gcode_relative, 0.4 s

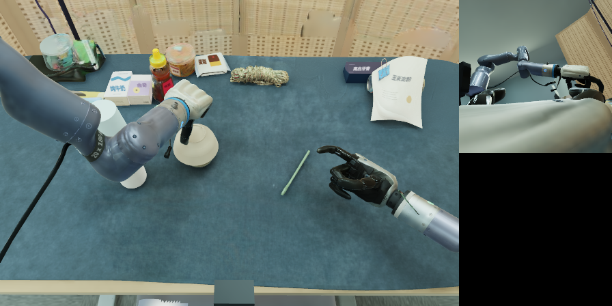R 362 -176 161, -4 81 58, 91 27 -31, 88, tips -17 75 137, -23 150 142, -35 75 101, -46 77 80, -64 76 77. L 479 118 124, 0 -1 -100, 94 -33 0, 76, tips 5 78 137, 16 144 147, 28 73 100, 37 82 77, 52 86 66. Camera 3 -3 715, 57 4 -82, 6 -100 -1

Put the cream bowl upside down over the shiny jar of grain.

T1 G91 G1 X0.0 Y0.0 Z0.0 A0.0 B0.0 C0.0 S96.2
T2 G91 G1 X-21.6 Y-12.1 Z60.3 A-0.4 B-0.2 C0.2 S95.2
T2 M100 (thumb) 0.4 -6.5 4.3
T2 M100 (index) -1.5 6.6 -1.0
